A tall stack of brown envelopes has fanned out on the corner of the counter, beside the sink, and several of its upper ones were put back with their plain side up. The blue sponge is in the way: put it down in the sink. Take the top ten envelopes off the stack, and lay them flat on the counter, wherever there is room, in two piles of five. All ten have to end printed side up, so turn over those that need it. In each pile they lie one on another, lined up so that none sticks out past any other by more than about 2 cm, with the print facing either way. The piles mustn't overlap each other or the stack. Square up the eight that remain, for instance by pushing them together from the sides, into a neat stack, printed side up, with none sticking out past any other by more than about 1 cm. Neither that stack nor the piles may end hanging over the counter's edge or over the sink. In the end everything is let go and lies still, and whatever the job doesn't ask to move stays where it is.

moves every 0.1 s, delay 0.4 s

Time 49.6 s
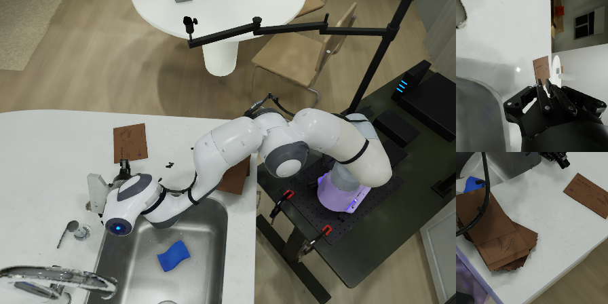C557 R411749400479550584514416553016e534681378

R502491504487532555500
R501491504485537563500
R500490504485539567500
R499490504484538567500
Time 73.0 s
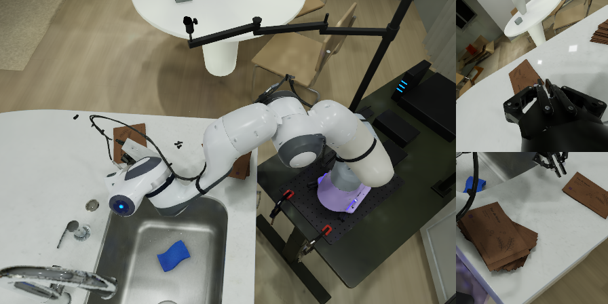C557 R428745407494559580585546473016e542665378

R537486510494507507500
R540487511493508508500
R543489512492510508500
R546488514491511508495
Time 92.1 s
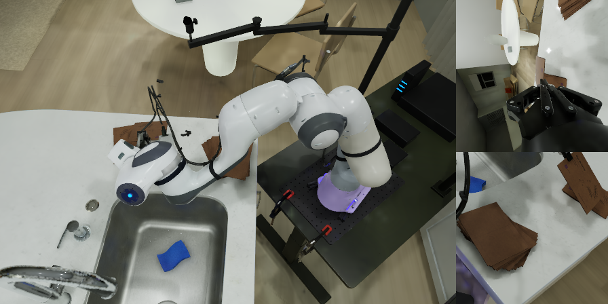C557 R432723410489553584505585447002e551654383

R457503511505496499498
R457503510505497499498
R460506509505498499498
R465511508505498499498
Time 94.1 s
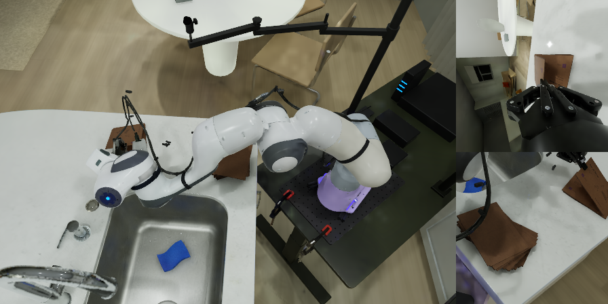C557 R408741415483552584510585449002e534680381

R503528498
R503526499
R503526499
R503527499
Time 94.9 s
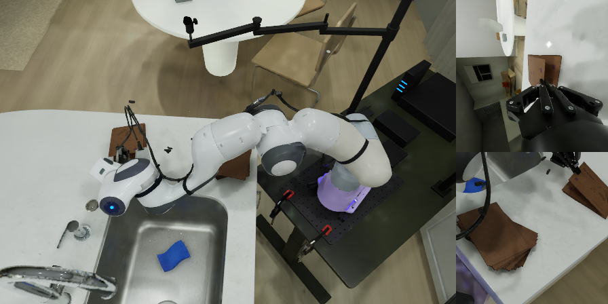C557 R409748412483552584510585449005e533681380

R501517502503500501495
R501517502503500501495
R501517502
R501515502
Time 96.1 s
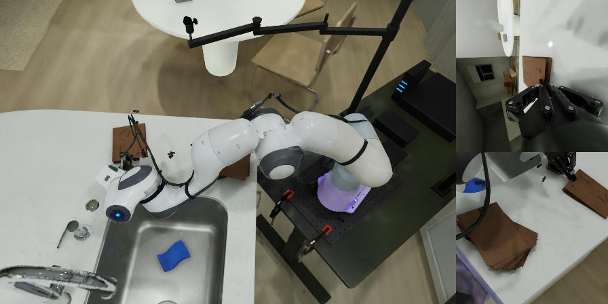C557 R410756412483550585509587451007e532684379

R499496499
R499496499
R499496499
R500497499
R500498499
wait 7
R501500499500500499514
R501500499500500499509
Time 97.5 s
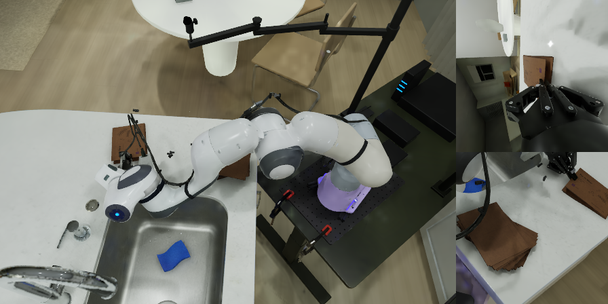C557 R409755412483550585509587451007e532684379

R502500496500500499509
R502500495
R504496487
R506492480
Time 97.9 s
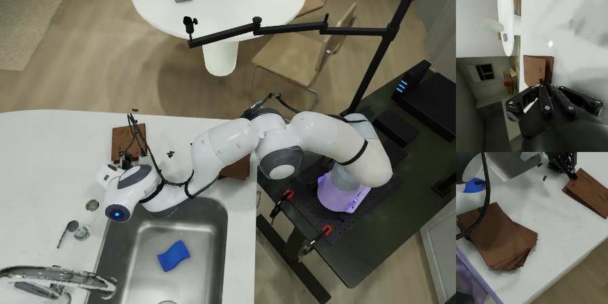C557 R409755412483550585510587451011e532684379

R508477474
R510461472
R523462486497504500500
R535470501494505500500
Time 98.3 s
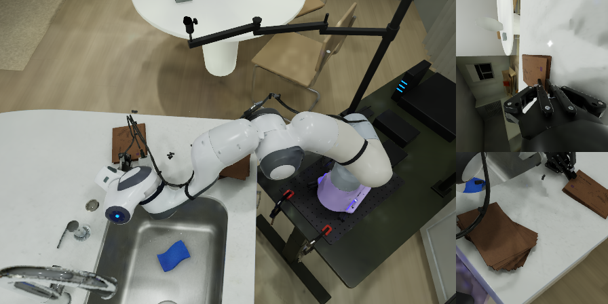C557 R409755410482550584510586451015e533684378

R547481516491506499500
R555488525489506499500
R558492526488506501500
R560493524488506502500
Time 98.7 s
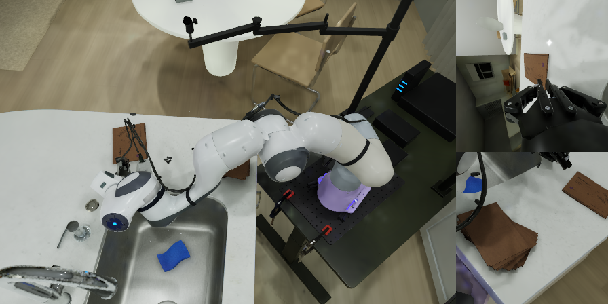C557 R411748401481552584510586449015e535679376

R562494522488505502492
R563494520487505502492
R563493519487505502494
R562493520487505502500
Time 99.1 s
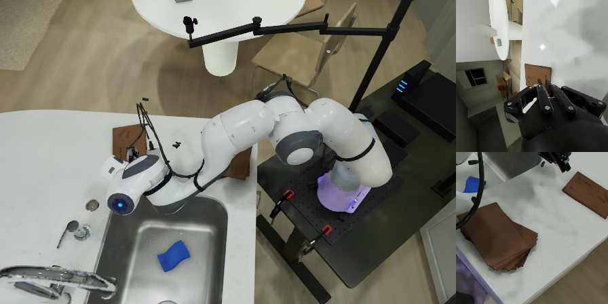C557 R422744407487560579508580440015e542666381

R561493520488506502500
R560494520488506502500
R559495519488505502495
R558496519487505501495
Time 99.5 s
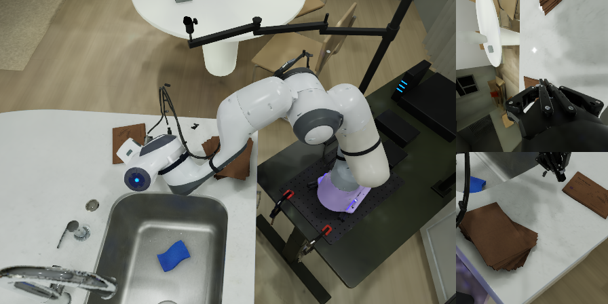C557 R436742412490570571505572430007e552652387

R558496520487504501495
R557497521487504501500
R556497521487504501500
R556498521487504501500
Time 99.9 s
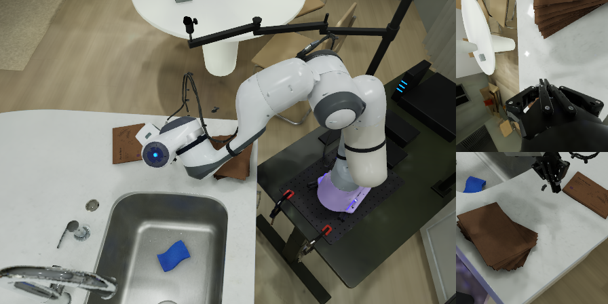C557 R451741418493578562500562422005e565642391

R555498521487505501490
R554499521487505501498
R553500521487504501498
R552501521487504501500
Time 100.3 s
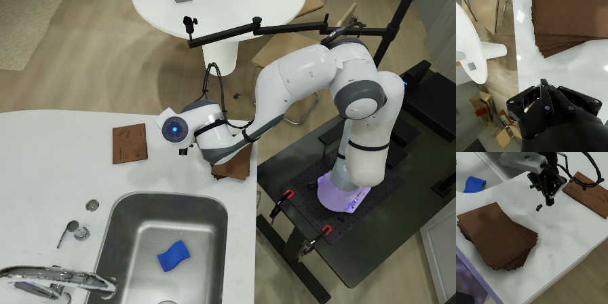C557 R465741423496586551496551414002e577635394

R552502521487504501500
R551502520487504501500
R550502520487505501500
R549501519487505501500
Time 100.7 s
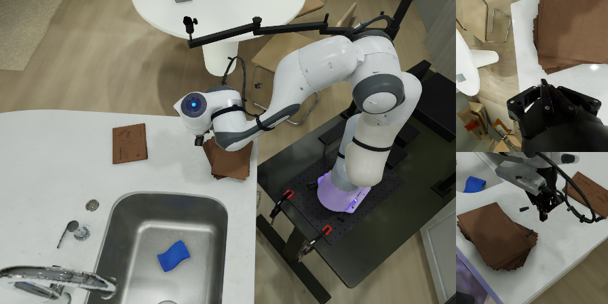C557 R479742429499592539492539408000e588632394

R546501518488504501500
R535500513491503502500
R529500511492502502500
R525499509493502502500
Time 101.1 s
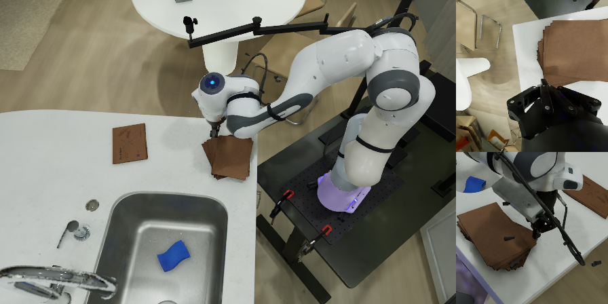C557 R493743435501596526487526404000e598630395

R523499508494502501500
R520499509495502501500
R518499508496502501500
R516499506496502501500
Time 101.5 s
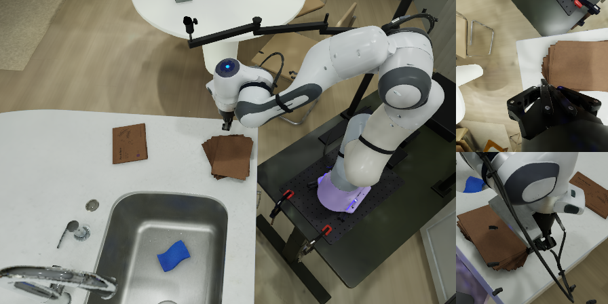C557 R504744440502599516484516403000e606629395

R514498506496502500500
R513498506497501500500
R513497506497501500500
R513497505497501500500
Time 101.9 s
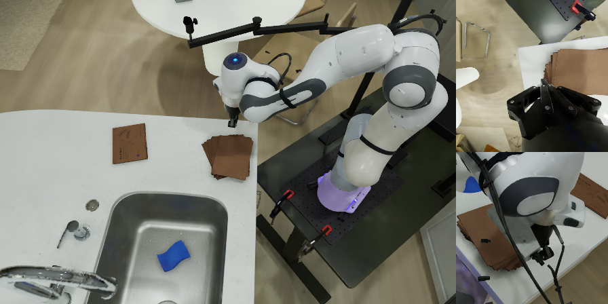C557 R508745442502599512482512402000e608629395

R511497504497501500500
R509496503
R507496502
R506496502
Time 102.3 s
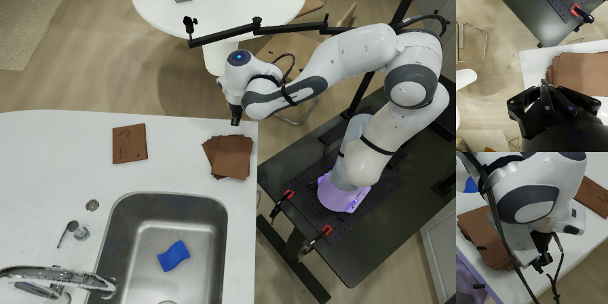C557 R511745443501600509482509402000e610629395

R506496502
R506496502
R506497501
R505497501
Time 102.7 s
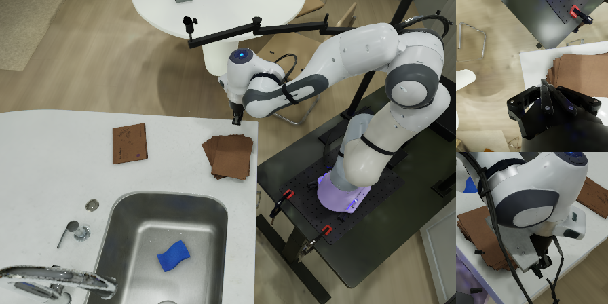C557 R512745444501600507481507402000e611629395

R503498500
hold
hold
hold
hold
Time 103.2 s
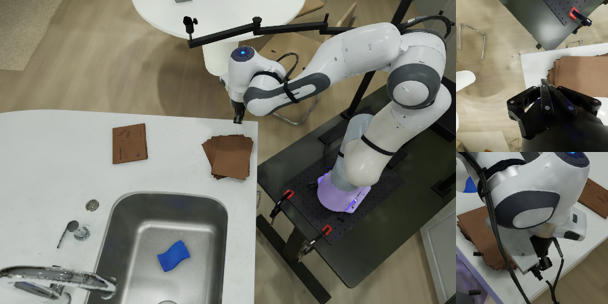C557 R513744444501600507481507402000e612629395

R499511500
R499522500
R498528500
R495531502
R493524499
R491516495
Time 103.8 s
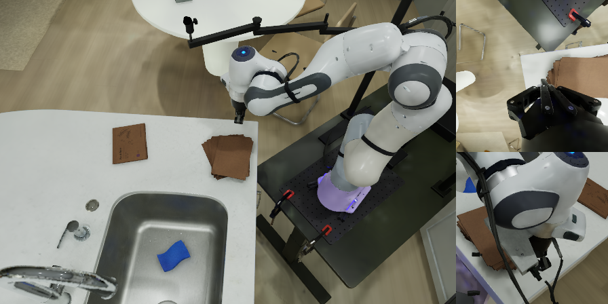C557 R514745444502600506481507402000e612629395

R489509488
R487505482
R485503474
R485502468502502502500
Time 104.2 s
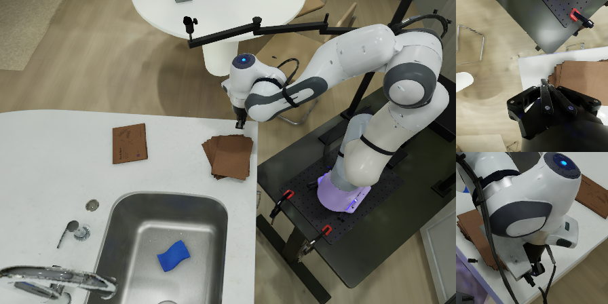C557 R515751443503600506481506402000e610629396

R486500465502502502500
R487499463501502502500
R489497463501502502500
R491497463
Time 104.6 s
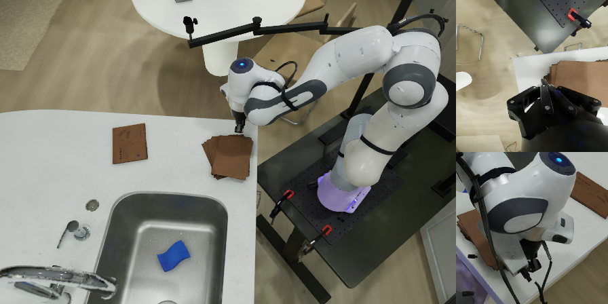C557 R514753438503600506482506402000e609629395

R492497463
R493496462
R494496462
R495496462
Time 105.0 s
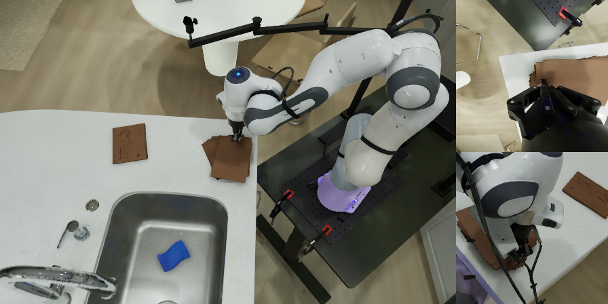C557 R511752428503600506482507402000e609629394

R495486463503502500500
R494475465506502499500
R492477464513502498514
R489482465520501497507
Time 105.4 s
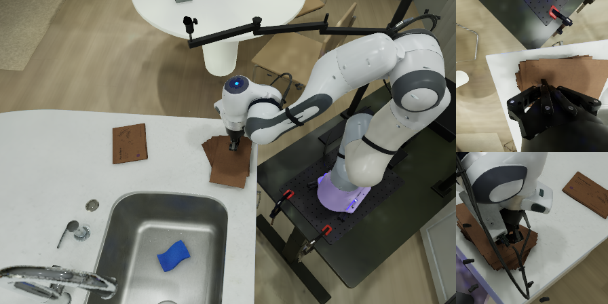C557 R509752418502600506482507402000e611629393

R487490466525501496509
R486496466527501496500
R482499466528501496508
R479501466528501496505
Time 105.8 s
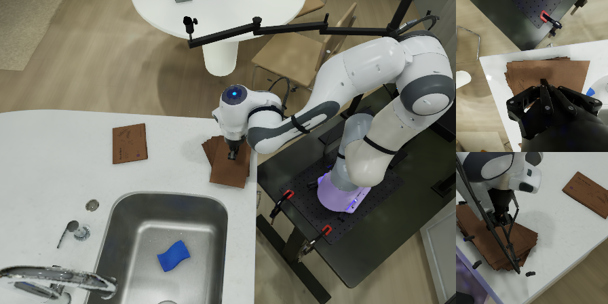C557 R508746406504599514482514403011e612629390

R477502465528501495508
R475503464527501495505
R473504463527501496508
R472505461526501496505
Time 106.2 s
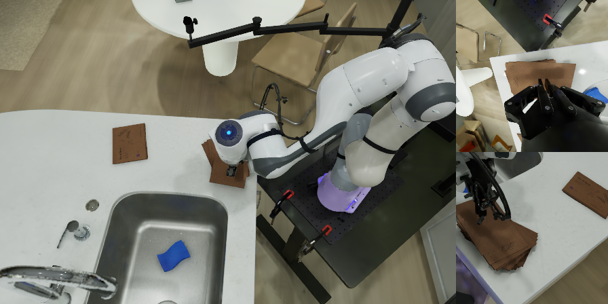C557 R508744398508593536483537409014e609629387

R474506471519500498500
R475507471517500498505
R476507475517500499505
R478505475517500499500
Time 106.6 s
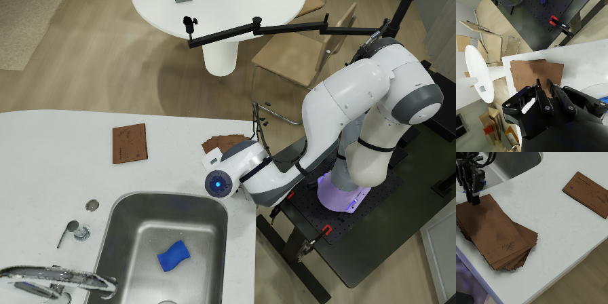C557 R506743388513580559486560422024e596630385

R480506477513500500500
R481507478511500501505
R482506481510500501505
R483505483509499501500
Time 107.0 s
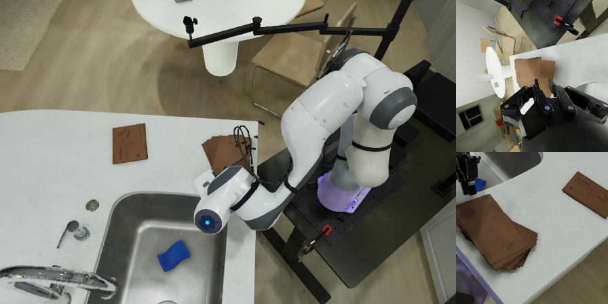C557 R503743382517568572489574433031e582634382

R483505482509499501500
R484506482509499502500
R484506482509499502500
R485507483508498502500
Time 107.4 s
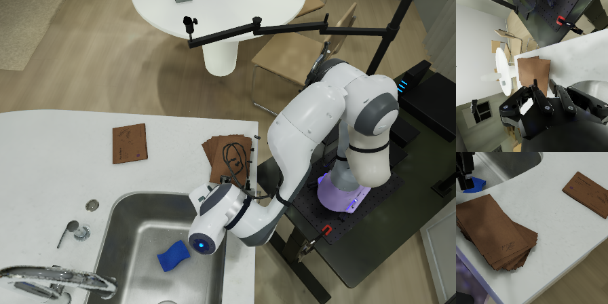C557 R502743377519560578490580441036e573638380

R486507486506498502500
R486507489505499502500
R487506492503499503500
R487505493503499503500
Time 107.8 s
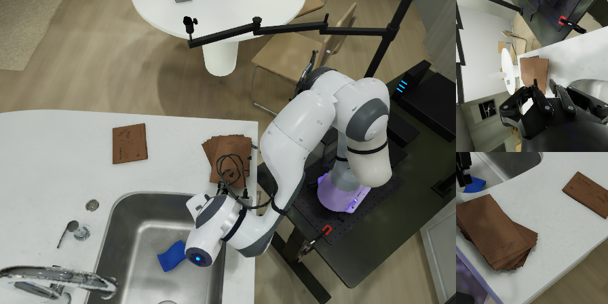C557 R501743375519554582491584447036e568641378

R488505493502498503500
R489505494502498503500
R491506494502499503500
R494505495
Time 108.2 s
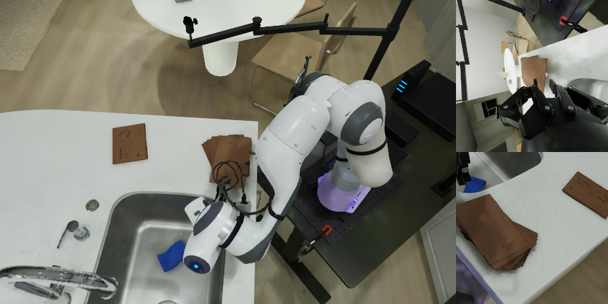C557 R500743373520551584492586449036e565643376

R497503497
hold
hold
R500498501
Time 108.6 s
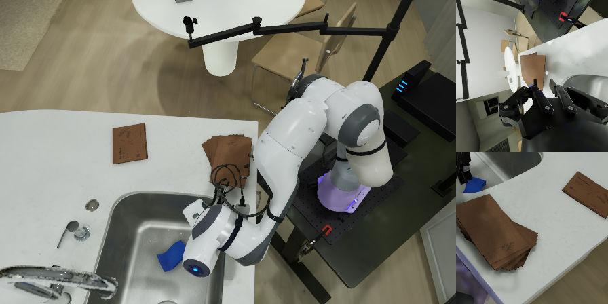C557 R498744372518550585491586451036e563645375

R501498502
R501499502
R501499502
R501499502
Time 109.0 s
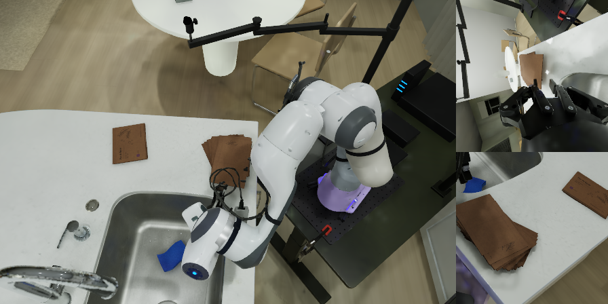C557 R497745371518550585490587451036e562646375

R501499502
R501499502
R501499502
R505507510
R508515518
R511523525
R511528529
R509522527
R508514523
R506506519498499502500
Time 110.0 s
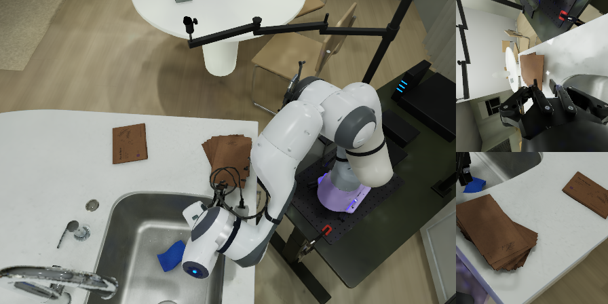C557 R498747374519549585491587452036e562646376

R504501516498499502500
R503500515498498502500
R503500515497498502500
R502501511497498502500
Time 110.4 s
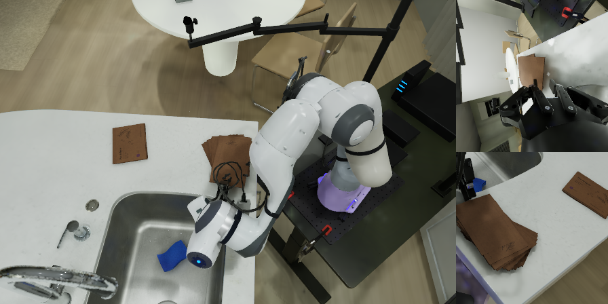C557 R501752381520548586491588453036e562645377

R501501507497498501500
R500501502498497501476
R499501499498497500476
R499499497498497500467
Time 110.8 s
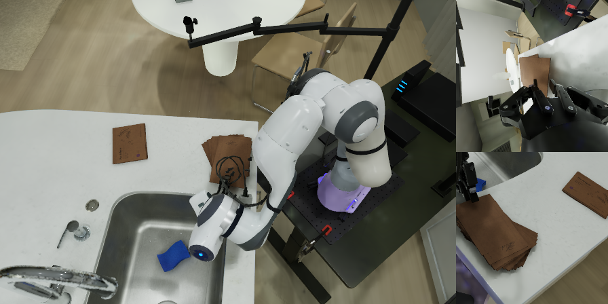C557 R502752385520548585490588453036e564643379

R498496496497497500476
R498484497497497500486
R499472498498498500491
R501457502498498500491
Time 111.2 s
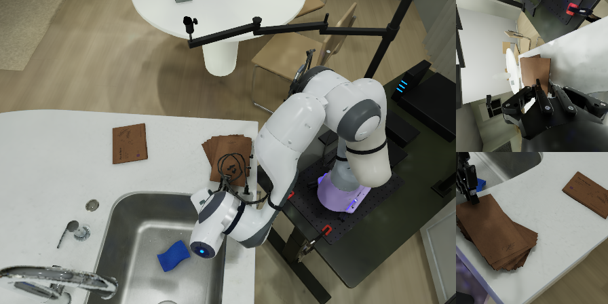C557 R502751387520548585489588453019e566642379

R503446505498498500492
R505438508497499500494
R508434510497500499500
R509454508496500499500
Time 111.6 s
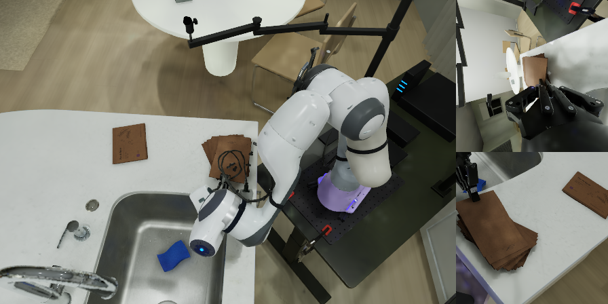C557 R501745387518548586489588453006e570640380

R509474504496501498500
R508493501496501498500
R508504500497501497498
R507507500498501497498
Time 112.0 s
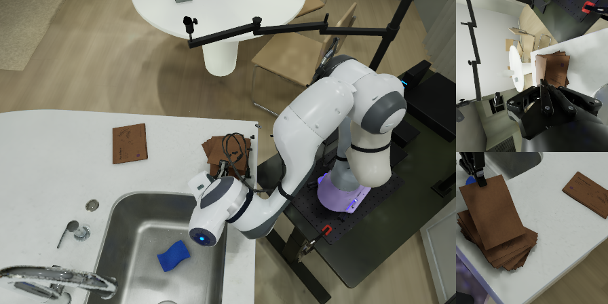C557 R501726390516548586489588454002e579636381

R507507499497501497498
R504505499498501498498
R502503498
hold
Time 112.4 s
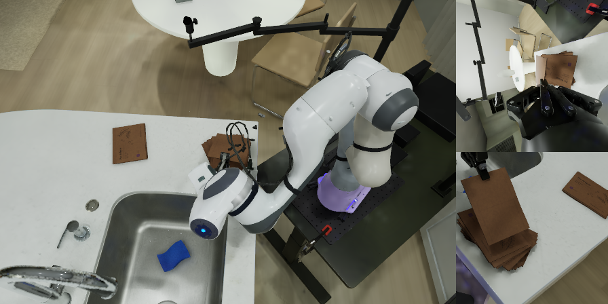C557 R501722391516548586489587453002e583634381

hold
R498500499
R498500499
R498500499
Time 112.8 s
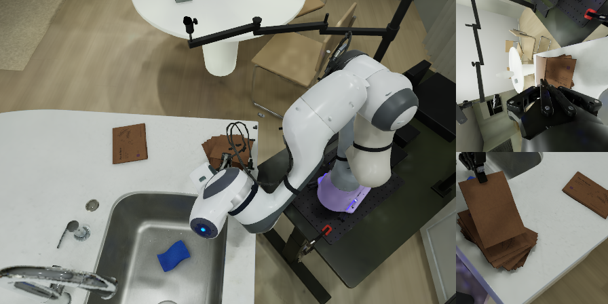C557 R503724391518549585490587452002e583634381

R498500499
R498500499
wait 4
R485499504500497498498
R471498509500493495498
R458497513500491492498
R449498516501489491498
R445501517502489490498
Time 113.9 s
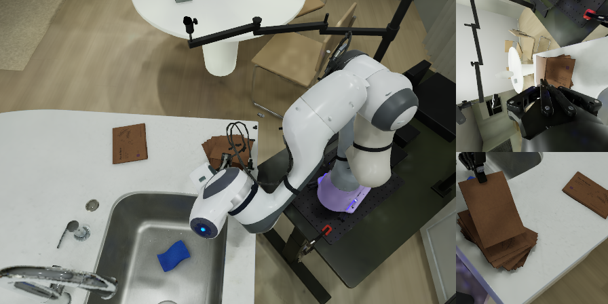C557 R503724390518550585491587451002e583634382

R444503516502489490498
R444503516502489490498
R443503515502489490498
R444502515502489490498
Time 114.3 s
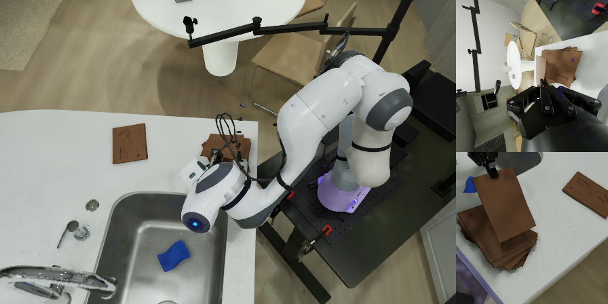C557 R494722393514550585500586449002e580635382

R444501515502489490498
R443501515502489490498
R443502515502489490498
R443502515503489490498
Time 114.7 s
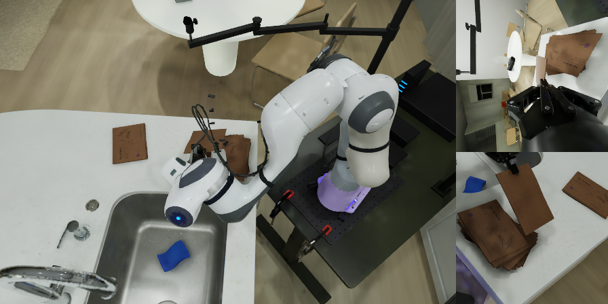C557 R479722398509550586514585450002e572638383

R443503515503489490498
R443503514503489491498
R443503514502488491498
R443503514502488491498
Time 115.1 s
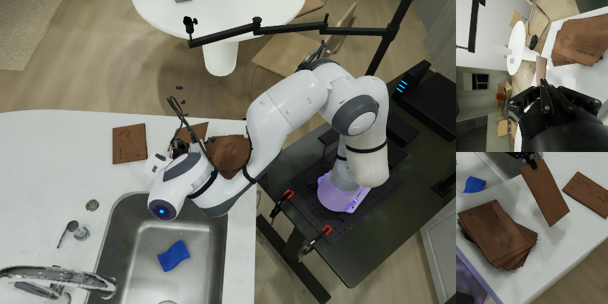C557 R465721402504549587528583451002e565642384

R443503515503489490498
R443503515503489490498
R442503514503489490498
R442504514503489491498
